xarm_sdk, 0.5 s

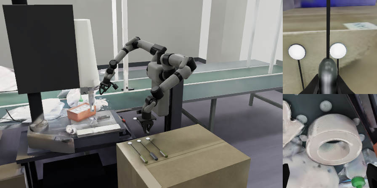R 431 -272 161, 30 -15 -94, 56 83 4, 83. L 338 467 147, 0 -1 -100, -100 -3 0, 17. Base. Camera 844 1688 867, -34 -88 -34, -93 36 0
right.set_servo_cartesian([431.2, -271.6, 161.5, 177.3, 19.2, 145.0])
right.set_gripper_position(787)
left.set_servo_cartesian([337.9, 466.5, 147.4, 180.0, -0.4, -88.3])
left.set_gripper_position(161)
base.move(0.0, 0.0, 0.0)

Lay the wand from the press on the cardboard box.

right.set_servo_cartesian([416.6, -266.9, 116.1, 178.3, 19.9, 151.4])
right.set_gripper_position(728)
left.set_servo_cartesian([309.4, 518.7, 144.1, 179.1, 0.0, -86.9])
left.set_gripper_position(0)
